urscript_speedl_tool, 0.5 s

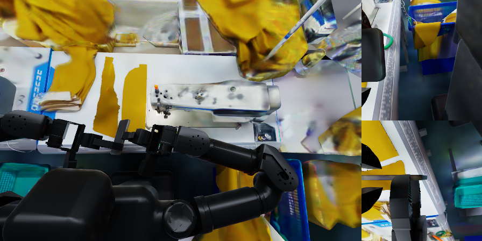R -164 769 99, -69 71 14, -69 -70 18, 28. L -208 816 64, 70 70 -13, -69 71 14, 82. Camera 930, 7 97 22, 100 -7 0

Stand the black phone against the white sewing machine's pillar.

speedl(in_tool([0.000, 0.001, 0.021, 0.00, 0.00, 0.00]), a=5) # right
rq_move(178) # right
speedl(in_tool([0.000, 0.000, 0.000, 0.00, 0.00, 0.00]), a=5) # left
rq_move(145) # left
